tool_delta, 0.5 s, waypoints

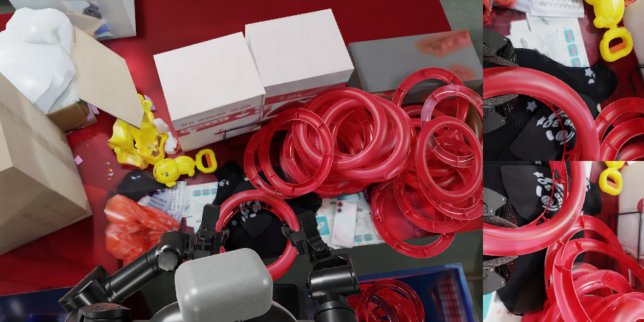R 165 1304 278, -24 74 63, 93 -1 36, 40. L -92 1307 252, 10 87 48, 98 0 -19, 39. Camera 1384, 0 94 35, 100 0 0

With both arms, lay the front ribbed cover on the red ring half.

R490498504501499500460 L494502504499500500461
